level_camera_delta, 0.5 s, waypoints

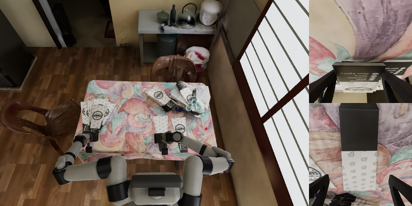R 90 1245 503, -2 94 35, -100 0 -5, 83. L -425 1279 540, -1 84 55, -100 -1 0, 61. Camera 1318, 2 84 54, 100 -2 0

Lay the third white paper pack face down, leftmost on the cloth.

R500500500500500500501 L501466500500500500487
